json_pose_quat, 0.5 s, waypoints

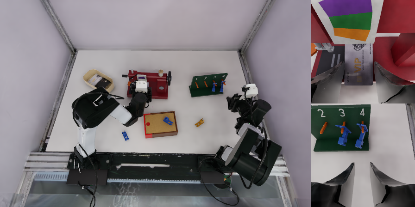R 305 -392 116, 96 13 -25, 14 -99 0, 24. L 384 69 58, 98 -7 -20, -7 -100 -1, 54. Camera -147 -22 874, 48 2 -88, 2 -100 -1
{"right": {"position": [0.305, -0.392, 0.116], "rotation": [0.041, -0.790, -0.054, -0.609], "gripper": 0.024}, "left": {"position": [0.384, 0.069, 0.058], "rotation": [0.020, 0.774, -0.031, 0.632], "gripper": 0.054}}

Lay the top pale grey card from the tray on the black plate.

{"right": {"position": [0.305, -0.391, 0.116], "rotation": [0.042, -0.790, -0.054, -0.609], "gripper": 0.023}, "left": {"position": [0.390, 0.086, 0.048], "rotation": [0.016, 0.765, -0.023, 0.643], "gripper": 0.050}}
